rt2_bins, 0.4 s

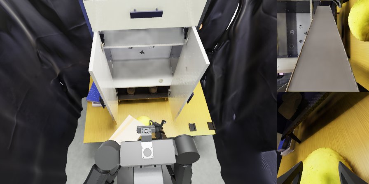R 301 -89 146, 86 28 -42, -9 -73 -67, 55. L 80 154 265, 91 -41 -7, -6 4 -100, 43. Camera -107 35 1449, 48 -1 -88, -5 -100 -2

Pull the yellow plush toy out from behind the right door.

0 123 101 98 213 131 90 112 177 85 154 128 129 121 255
